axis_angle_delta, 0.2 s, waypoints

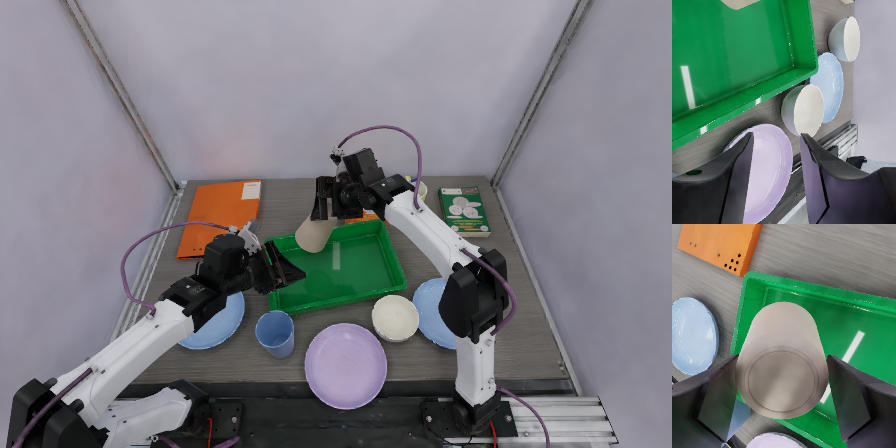R 428 13 221, 48 60 -64, 41 -80 -44, 69. L 264 81 200, 59 -63 -50, -8 -66 75, 33. Camera -126 -23 882, 62 1 -78, 0 -100 -2

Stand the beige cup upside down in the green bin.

right position: -1.1 1.1 -3.2; rotation: -0.99 -0.09 0.12 16.8; gripper: 2.8
left position: -2.6 1.0 -1.6; rotation: 0.95 0.08 0.32 12.8; gripper: 3.4
